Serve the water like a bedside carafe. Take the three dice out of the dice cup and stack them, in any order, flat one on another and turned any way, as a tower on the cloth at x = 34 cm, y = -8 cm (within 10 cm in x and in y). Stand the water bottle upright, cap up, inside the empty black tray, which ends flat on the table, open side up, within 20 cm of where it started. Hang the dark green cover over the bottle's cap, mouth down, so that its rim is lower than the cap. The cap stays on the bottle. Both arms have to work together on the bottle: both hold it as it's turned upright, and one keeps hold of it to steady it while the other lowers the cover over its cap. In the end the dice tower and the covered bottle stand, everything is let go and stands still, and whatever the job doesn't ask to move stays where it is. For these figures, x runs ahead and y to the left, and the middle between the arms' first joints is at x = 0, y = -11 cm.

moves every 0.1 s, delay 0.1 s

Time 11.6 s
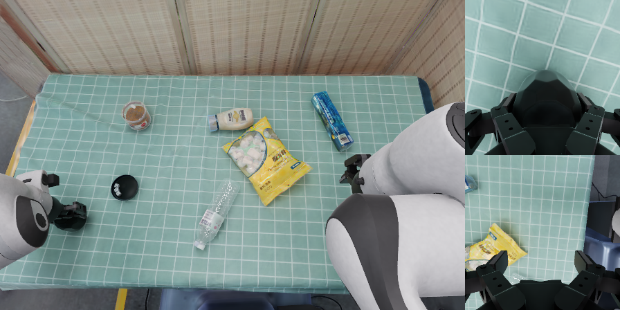C568 R559641280499600501502501400085e564557161 L381712286500600500597500523071e417559227

L500499499500499500514
L500499500500499500514
L500499500500500500514
L501499500500500500510
L501490500
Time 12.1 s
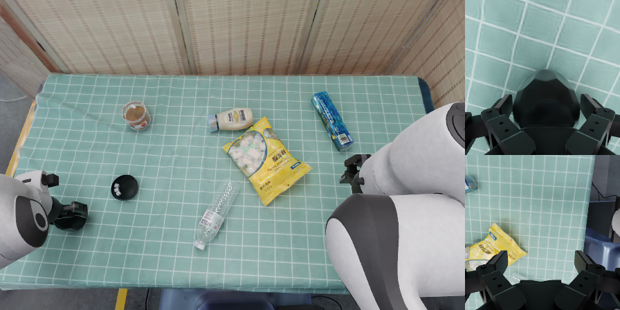C568 R559641280499600501502501400085e564557161 L381712286500600500597500523085e417559226

L501480500
L500467499
L501454498
L505446498
L508443498
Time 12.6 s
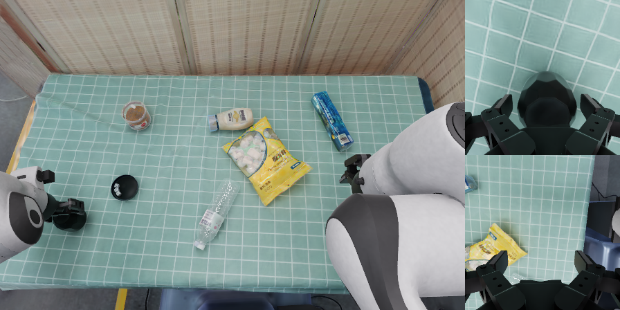C568 R559641280499600501502501400085e564557161 L380706287500600500597500523085e419557223

L519451502499502501500
L528462507
L537478511499503502500
L542492514498502502500
L543501515498502503500
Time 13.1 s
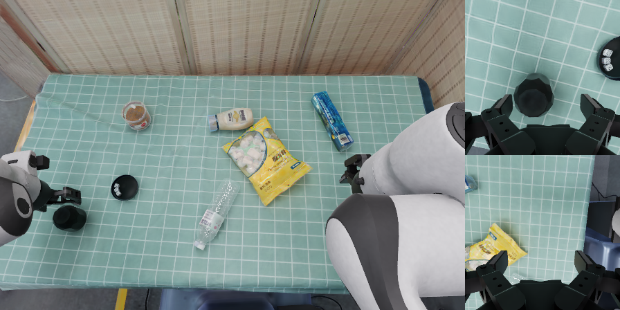C568 R559641280499600501502501400085e564557161 L386692293499600502598500519085e426552214

L541504515497502503500
L538507516497502504500
L536510518497502504500
L534512521498502504500
L534513523498502505500
